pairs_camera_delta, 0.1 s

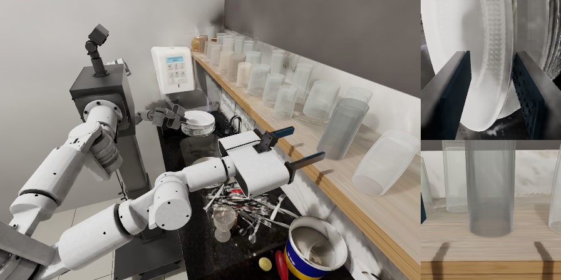R 214 7 453, 94 -27 19, 32 57 -76, 93. L -182 -139 1465, 39 13 91, -35 94 1, 27. Camera 1083, 0 -80 -60

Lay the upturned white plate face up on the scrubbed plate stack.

R: rotation rx=+0.0 ry=+0.0 rz=+0.1 grip=+1 | L: position x=-7 y=-11 z=-24 rotation rx=-0.1 ry=-0.3 rz=+0.3 grip=+22
